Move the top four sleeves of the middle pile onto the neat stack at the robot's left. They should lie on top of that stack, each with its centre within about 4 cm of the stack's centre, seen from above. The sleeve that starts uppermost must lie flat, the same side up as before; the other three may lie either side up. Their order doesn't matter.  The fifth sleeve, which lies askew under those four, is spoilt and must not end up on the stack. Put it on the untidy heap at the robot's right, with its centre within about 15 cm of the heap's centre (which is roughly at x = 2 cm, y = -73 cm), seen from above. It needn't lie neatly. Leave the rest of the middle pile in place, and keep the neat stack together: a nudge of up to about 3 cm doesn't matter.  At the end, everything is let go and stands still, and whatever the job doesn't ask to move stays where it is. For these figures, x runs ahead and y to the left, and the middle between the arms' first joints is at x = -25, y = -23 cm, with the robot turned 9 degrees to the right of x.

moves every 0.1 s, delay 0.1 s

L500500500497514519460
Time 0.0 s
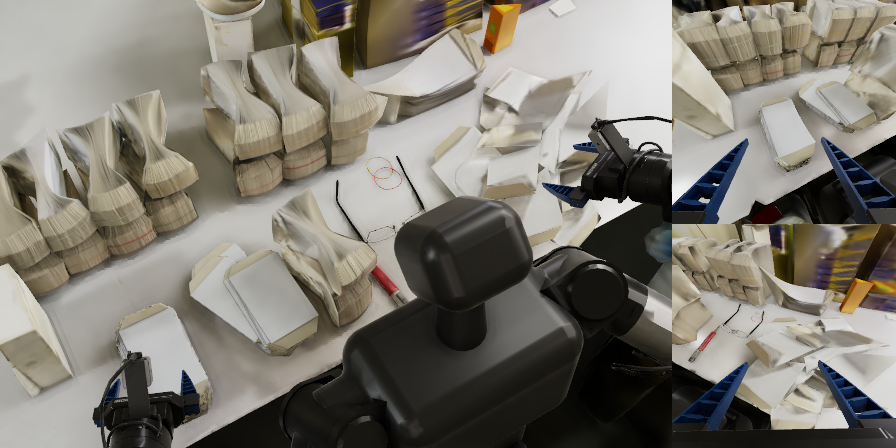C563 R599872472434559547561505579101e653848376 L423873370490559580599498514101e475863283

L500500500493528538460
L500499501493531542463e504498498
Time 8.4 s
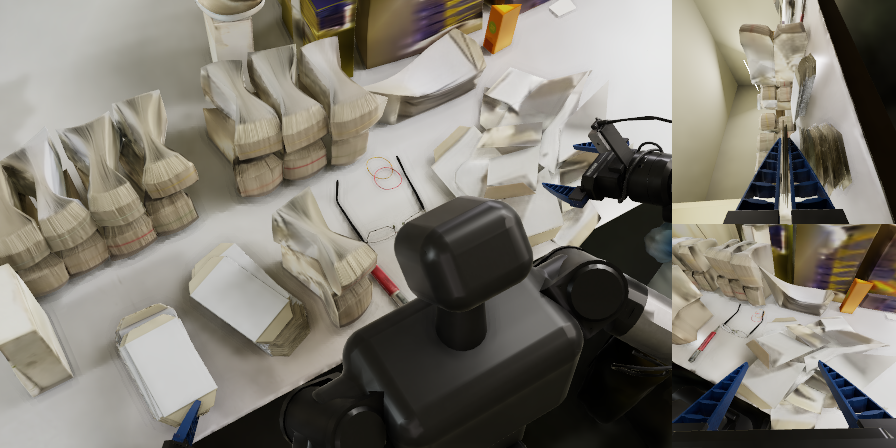C563 R599872472434559547561505579101e653848376 L438894365524505597501600494009e479861281

hold
hold
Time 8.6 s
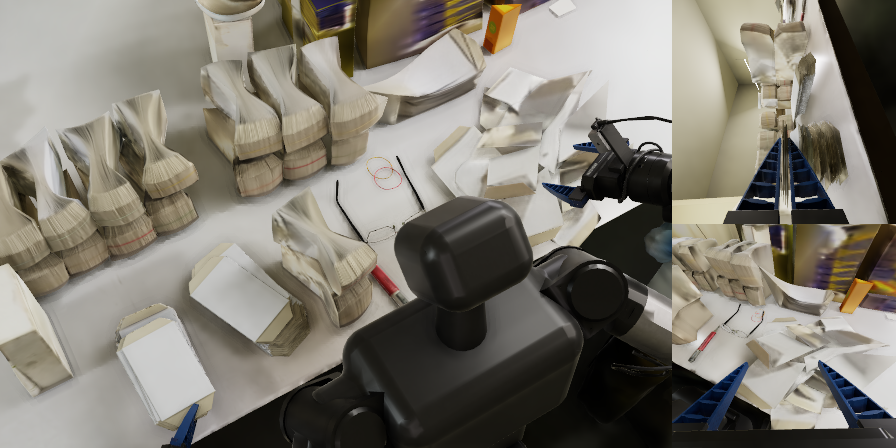C563 R599872472434559547561505579101e653848376 L438894365523505597501600495009e479861281

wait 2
L499503502
L498506503
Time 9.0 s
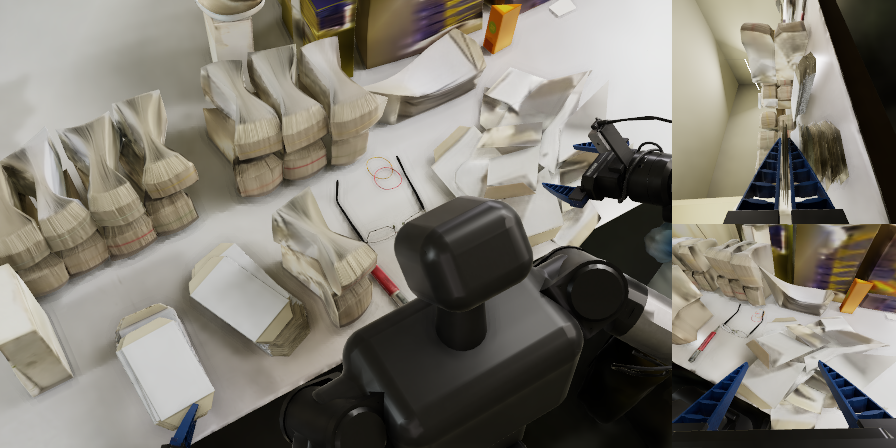C563 R599872472434559547561505579101e653848376 L438894365523505597501600495009e479862281

L498507503
L498508503e489496501
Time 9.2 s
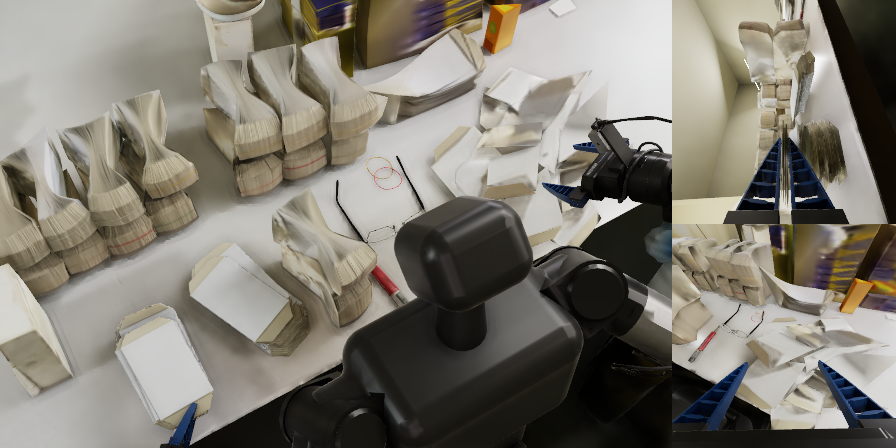C563 R599872472434559547561505579101e653848376 L437895366523505597501600495009e478862281

L499508504500501500492e487495501
L499509503
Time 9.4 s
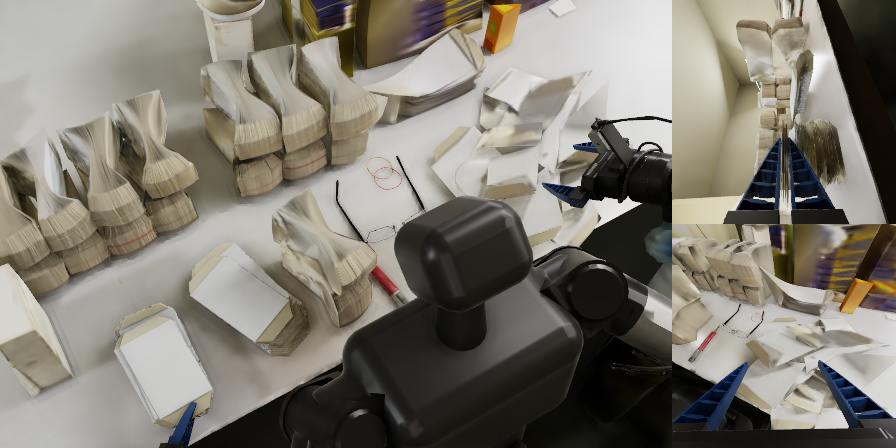C563 R599872472434559547561505579101e653848376 L437897366523504597501600495009e476862282

L499505502500501499528
L500501501500501500528
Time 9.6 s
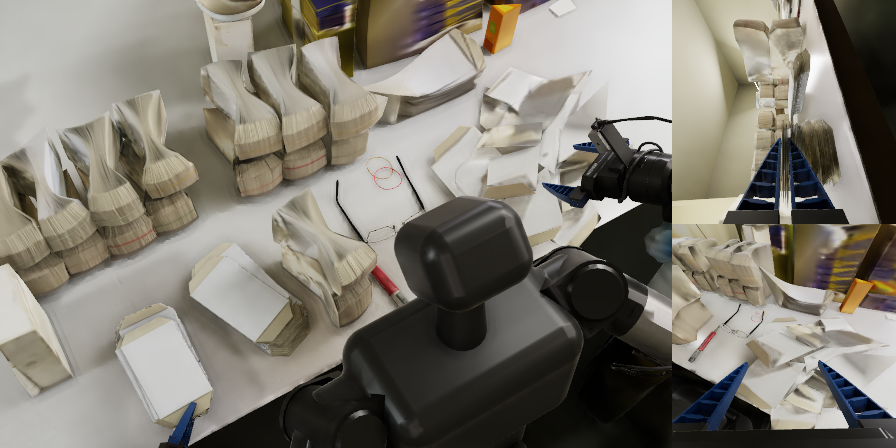C563 R599872472434559547561505579101e653848376 L436898367524505597501600495015e475862282

L501500501500501500520
hold
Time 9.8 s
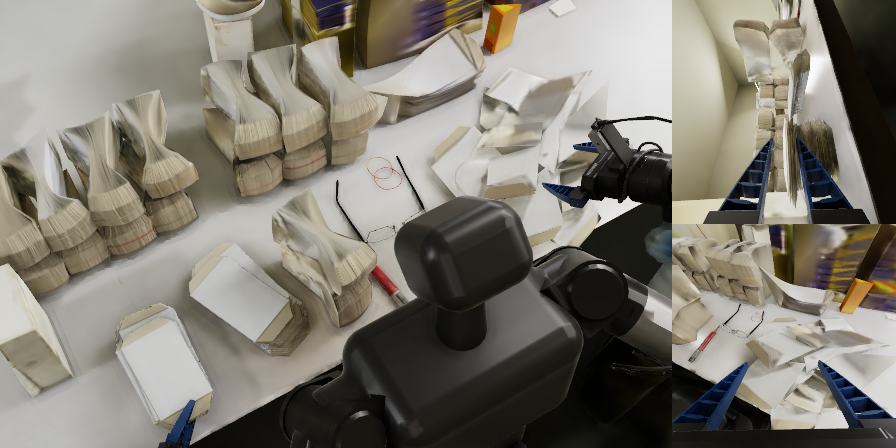C563 R599872472434559547561505579101e653848376 L436898367524505597501600495035e474862283

hold
hold
